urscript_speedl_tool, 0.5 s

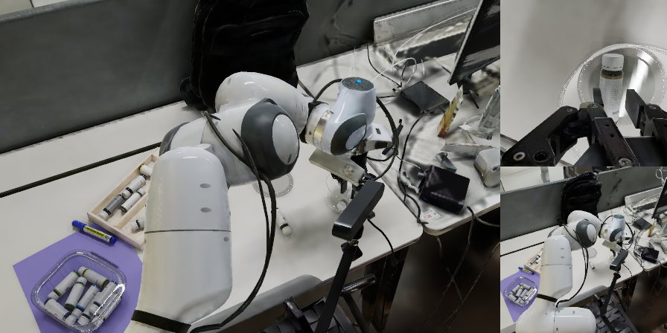R 270 958 763, 9 99 -9, -74 13 67, 26. Camera 1002, 0 75 66, 100 0 0

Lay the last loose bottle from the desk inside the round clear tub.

speedl(in_tool([0.013, 0.001, -0.138, 0.00, 0.00, -0.03]), a=5)
rq_move(120)
